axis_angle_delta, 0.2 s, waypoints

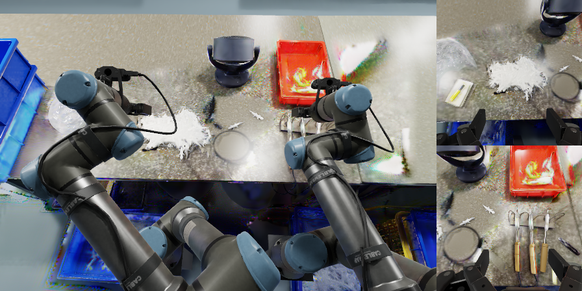R 454 -284 1065, 48 1 -88, 0 -100 -1, 87. L 374 314 1168, 47 -1 -88, 0 -100 1, 88. Camera -80 20 1813, 47 2 -88, 4 -100 -1

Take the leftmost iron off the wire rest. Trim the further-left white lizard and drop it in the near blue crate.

right position: 2.9 0.3 -7.3; rotation: -0.70 0.05 -0.72 0.5
